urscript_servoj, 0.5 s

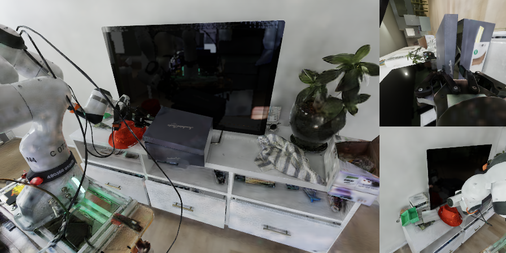R joints 87 63 -54 -128 -24 139 52, 481 17 159, 27 -90 -35, -2 36 -93, 50. Camera -167 -636 695, 71 45 -54, 50 -86 -6
servoj([1.5132, 1.1072, -0.9415, -2.2412, -0.4168, 2.4344, 0.9146])
rq_move(109)

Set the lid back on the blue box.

servoj([1.4867, 1.2089, -0.8914, -2.1578, -0.4036, 2.3993, 0.9515])
rq_move(224)
